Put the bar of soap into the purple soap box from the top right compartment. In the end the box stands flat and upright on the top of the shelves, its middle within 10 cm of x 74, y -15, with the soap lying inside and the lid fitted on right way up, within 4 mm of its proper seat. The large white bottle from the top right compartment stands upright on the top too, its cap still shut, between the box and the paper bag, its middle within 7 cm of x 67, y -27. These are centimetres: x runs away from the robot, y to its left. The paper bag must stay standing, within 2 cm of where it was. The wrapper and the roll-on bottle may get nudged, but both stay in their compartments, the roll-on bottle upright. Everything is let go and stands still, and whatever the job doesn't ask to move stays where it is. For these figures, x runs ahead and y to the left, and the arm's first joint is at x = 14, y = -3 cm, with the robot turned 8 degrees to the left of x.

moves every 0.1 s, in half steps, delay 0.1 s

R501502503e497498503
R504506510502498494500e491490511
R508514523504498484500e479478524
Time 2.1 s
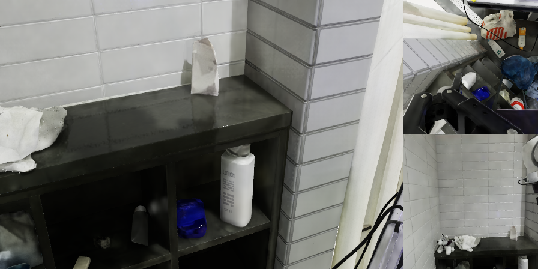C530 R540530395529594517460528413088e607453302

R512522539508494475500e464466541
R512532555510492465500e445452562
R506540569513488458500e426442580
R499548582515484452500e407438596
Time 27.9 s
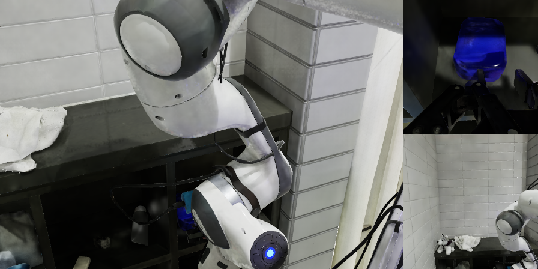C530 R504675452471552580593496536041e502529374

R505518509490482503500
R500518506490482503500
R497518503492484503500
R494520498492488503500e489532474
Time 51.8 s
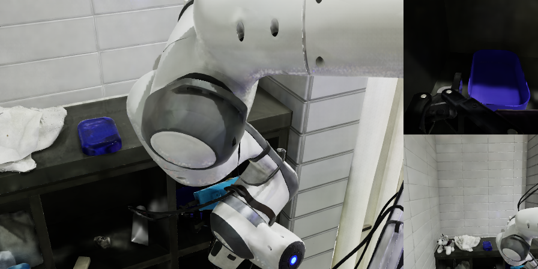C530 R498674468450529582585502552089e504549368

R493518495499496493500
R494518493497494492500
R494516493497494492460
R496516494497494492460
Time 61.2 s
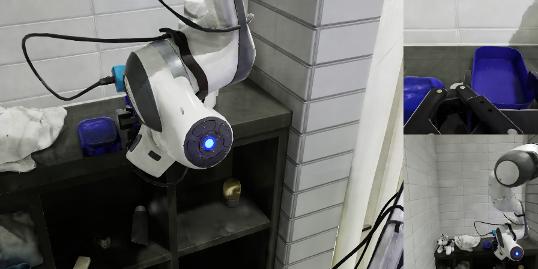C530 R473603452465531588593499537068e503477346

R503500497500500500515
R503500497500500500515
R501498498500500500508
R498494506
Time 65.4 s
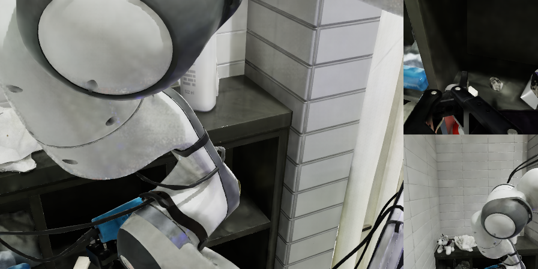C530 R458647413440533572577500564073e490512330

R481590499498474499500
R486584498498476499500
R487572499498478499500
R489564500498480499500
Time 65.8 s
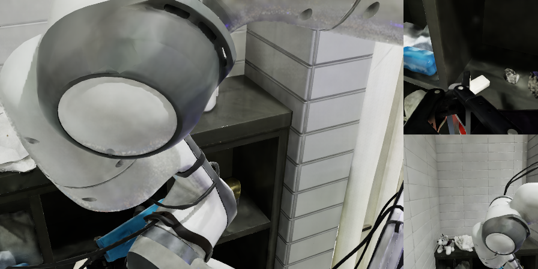C530 R454658413431534565568500573071e490523332

R491556501498482499500
R494550500500484500500e507558494
R496544500500486500500e508554490
R499540497498488499500
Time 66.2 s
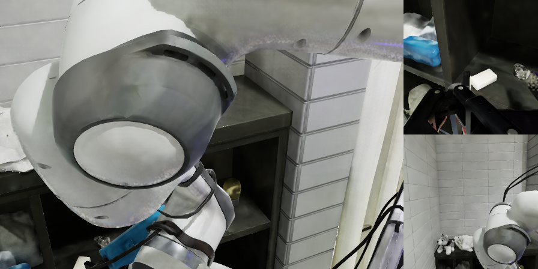C530 R452663413427533560564500577071e490530333

R498538495499486497500
R499538493499486497500
R499534493499486497500
R501530492498490499500
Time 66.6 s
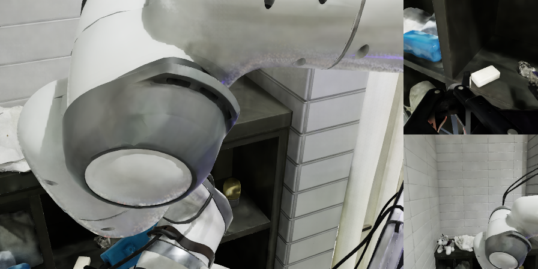C530 R451667414425534557561499579071e491533333

R505524493498492499500e506532485
R506520491498492499500e504526484
R507518492500494500500
R507516492501494498500
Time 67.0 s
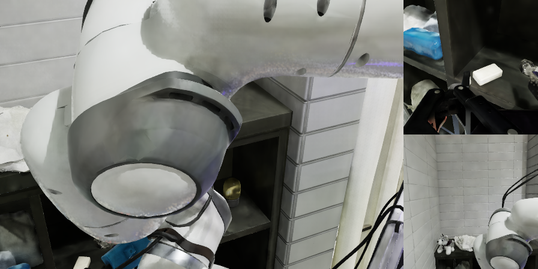C530 R451668414424534556559500580071e491536333

R507514494
R503508497
R500504500
hold
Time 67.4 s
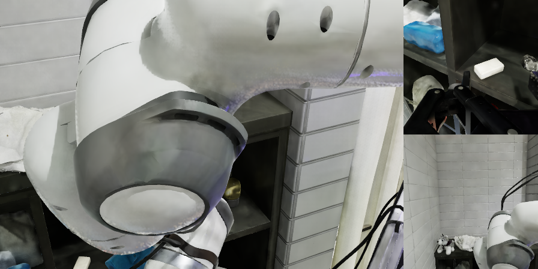C530 R452670413423534554557499582071e492538331

hold
hold
hold
hold
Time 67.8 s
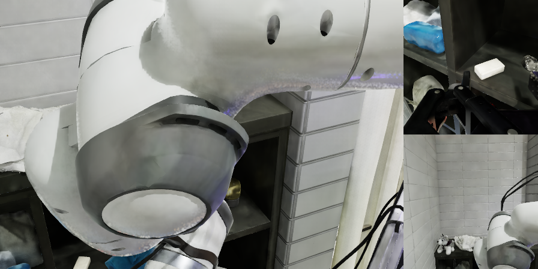C530 R451670413423534554557499582071e492538331

hold
R482510512
R463520526
R450530538
R451540545
R459542544
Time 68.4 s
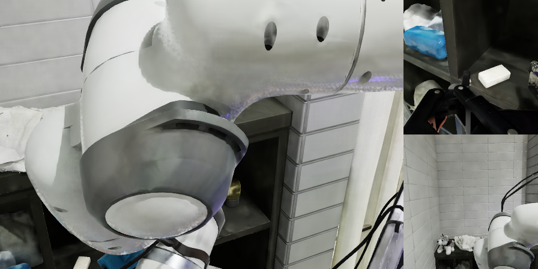C530 R446671415422532553556501583071e492540333

R474536533
R479534524500502494500
R481532520500502494500
R482530518501502492500
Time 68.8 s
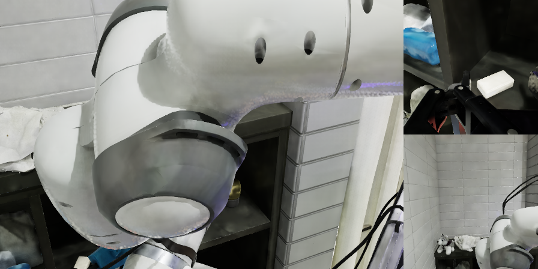C530 R441674419422532553557502582071e493544337

R484528519501502492500
R486524518503502493500
R486524518503502493500
R488524519503502493500
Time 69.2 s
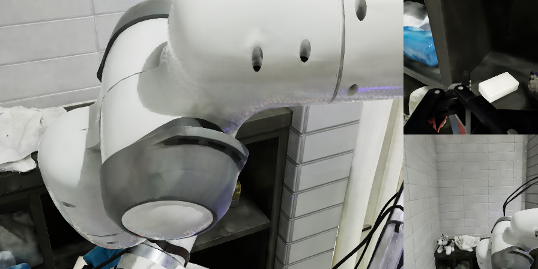C530 R438676421422532553557502582071e494546339

R489524517501502492500
R494520515501502492500
R497518512500502494500
R501514509502502494500
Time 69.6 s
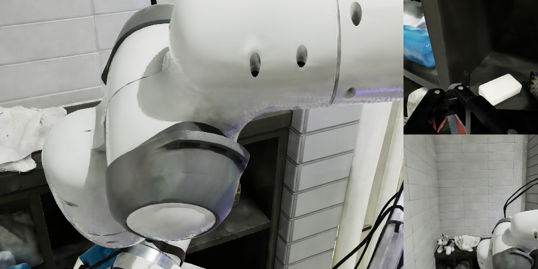C530 R437677422422532553557502582071e495547340

R501514507503502493500
R501514507503502493460
R501512507503502493460
R501510507502502494460
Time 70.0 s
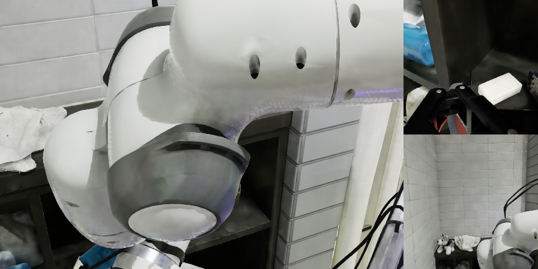C530 R437678422422533553557501582063e495548341

R502506505502502496460
R502504501499502497460
R503504499498502499460
R503504497498502499460
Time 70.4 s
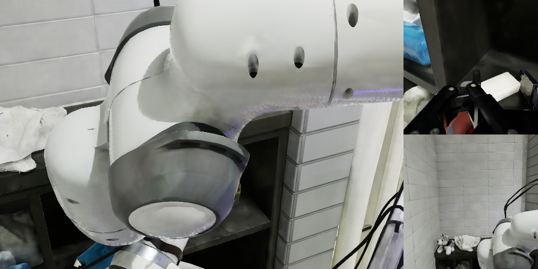C530 R436678423423533554557499582050e495548341

R503504497
R503504497
R503504497
R503504497
R503504497
R503504497
R503504497
R503504497
R503504497
R503504497
R503504497
R503504497
R510484496498504499490
R518466492498506499490
R539426484495520496490
R556386473494534493490
R568352461490546492490
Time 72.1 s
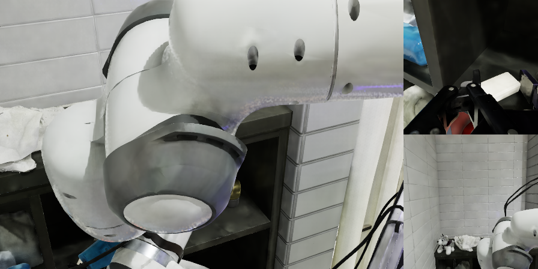C530 R439676424425535557560499580050e494544340

R552370456494536493490
R562362449491538494490
R575356453491542494490
R589344456490548494490
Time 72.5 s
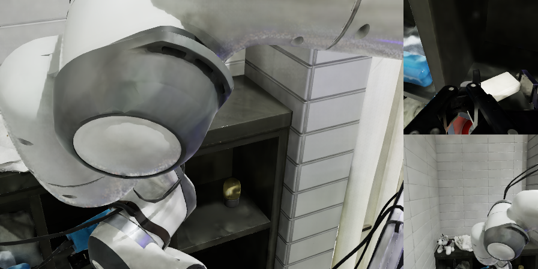C530 R444661420439540568574500567050e490525334

R571372464493536495490
R572364462491538494490
R580358463491542494490
R589344463489548495490
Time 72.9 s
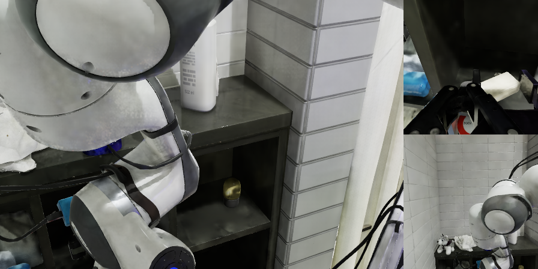C530 R452646415455546576586500551050e491506331

R571372468493536497490
R574366467492538499490
R581360477492542499490
R587348482490548498490
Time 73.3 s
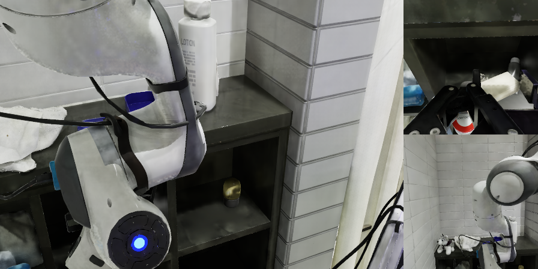C530 R459630412471552581594500534050e497487329

R571378484492536499490
R569374496489538500490
R572372508487542499490
R572366531485550500490
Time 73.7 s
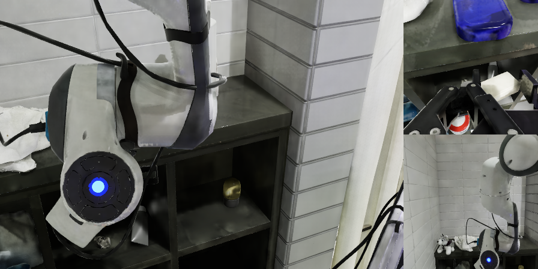C530 R465613412487556582599501515050e506471330

R569364543482552501490
R563380562481554503490
R560402574480554502490
R552434579482552501490
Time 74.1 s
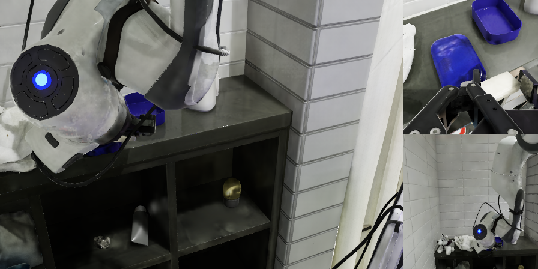C530 R469595421506562578599502490050e517459336

R540458581485548500490
R529478566489540500490
R520498562492538499490
R515514560493538497490
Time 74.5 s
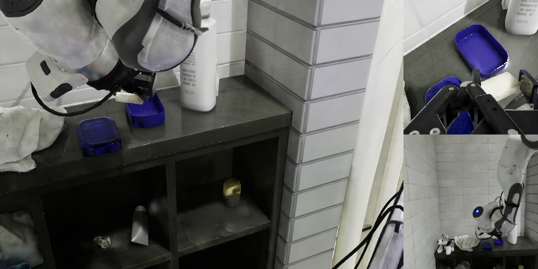C530 R472587435520569569595504469050e522456343

R513522559493538495490
R514524540496530494490
R515526532497526492490
R519524523497524492490
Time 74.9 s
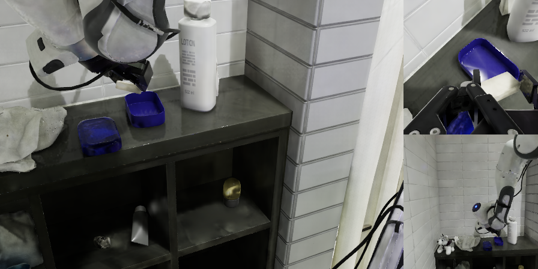C530 R470587445527573563590505457050e518460349

R518522518496524494490
R520520515496524494490
R521518511497522492490
R522516505497520492490
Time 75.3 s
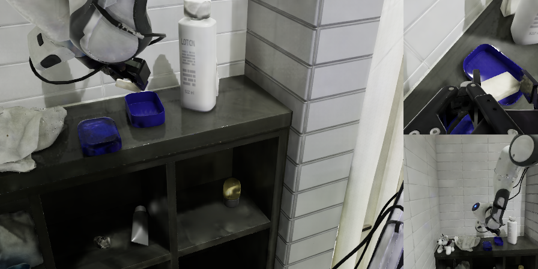C530 R470589451530574560586505450050e516464352

R521516502497518492490
R522516498497518492490
R522516498497518492490
R524514495497516492490
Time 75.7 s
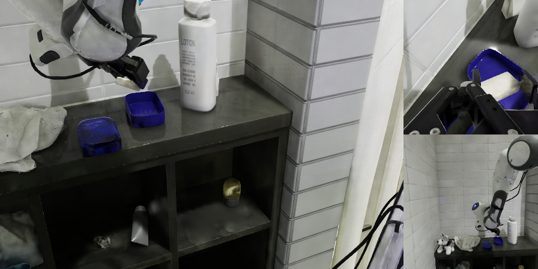C530 R469590454532575558584505446050e514466355

R524514488497514492490
R525512482497512490490
R526512478497512490490
R525510476497510490490
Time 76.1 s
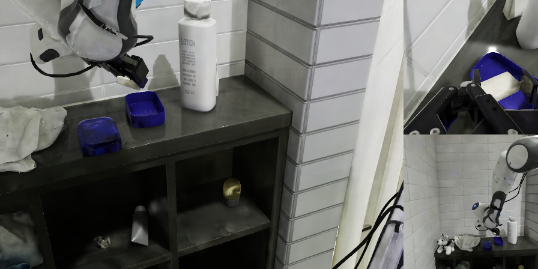C530 R469590456533575557583506445050e514467356

R525510476497510492490
R521508480497508492490
R516504487498506495490
R512502492
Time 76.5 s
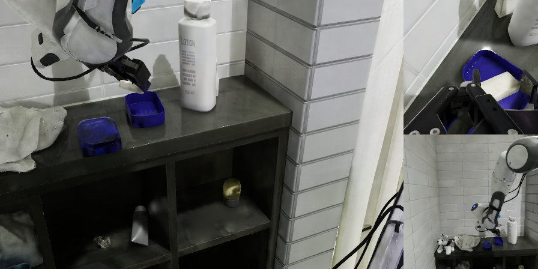C530 R471592454537575555581503442050e513467356

R506498496
hold
hold
hold
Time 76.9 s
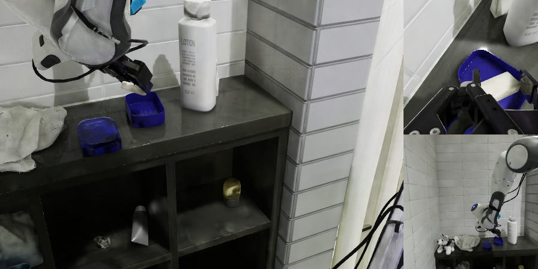C530 R472592453539575554581501441050e513468356

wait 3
R511516511
R518532520
R517546522
R512554524
R504552523
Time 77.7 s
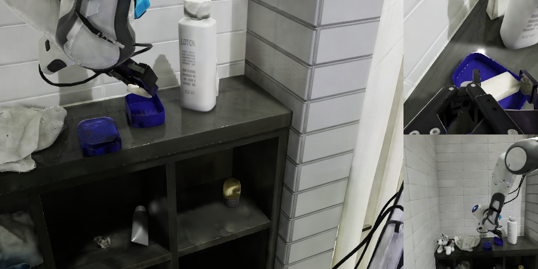C530 R475594454541574554580500440050e512469356

R497546523
R491532522502498505490
R485520520503498508490
R482514517503498508490
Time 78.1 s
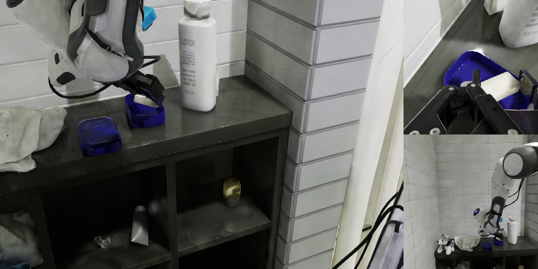C530 R477600455541574553580498440050e511472357

R482510517503500508490
R485510516503500508514
R485510516503500508509
R488510513502500505509
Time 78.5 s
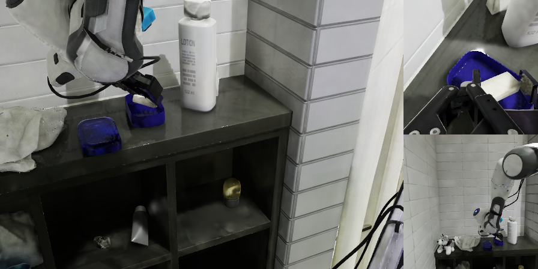C530 R476600456540574554580499440053e510472358

R492508510
R494506504
R496504500
hold
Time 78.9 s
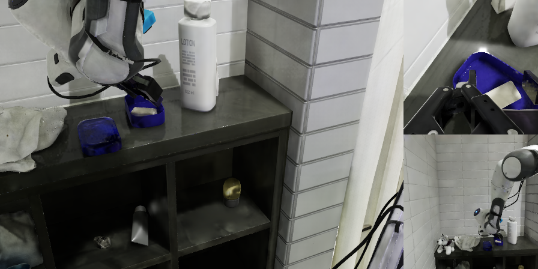C530 R475601457539574554580501440059e510473359

hold
hold
R503496499
R503496499
